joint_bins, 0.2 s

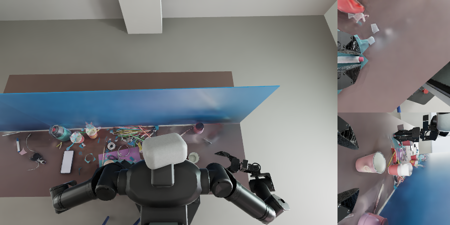R joints 51 -52 -6 -81 -38 -53 68, 138 -311 109, 30 90 -31, 95 -31 0, 77. L joints 37 63 -35 -143 -62 25 -67, 60 188 14, -11 -14 -98, -79 62 0, 19. Camera -16 -28 1380, 36 0 -93, -1 -100 -1

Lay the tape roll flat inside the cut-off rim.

128 128 128 128 128 128 128 213 128 129 128 128 128 127 127 62
